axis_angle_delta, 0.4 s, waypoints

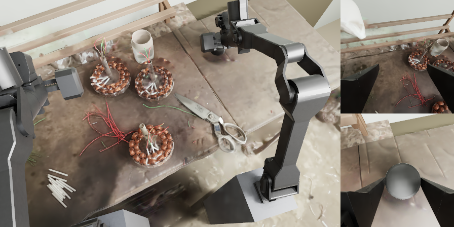R 530 -290 67, 64 -4 -77, -7 -100 0, 61. L 357 258 287, 78 1 -63, 0 -100 -1, 86. Camera -15 56 763, 41 -11 -91, -28 -96 0

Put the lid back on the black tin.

right position: 0.8 -0.1 -0.8; rotation: 0.15 0.99 0.05 0.4; gripper: 5.4
left position: 0.0 0.0 0.0; rotation: 0.40 -0.57 0.72 0.1
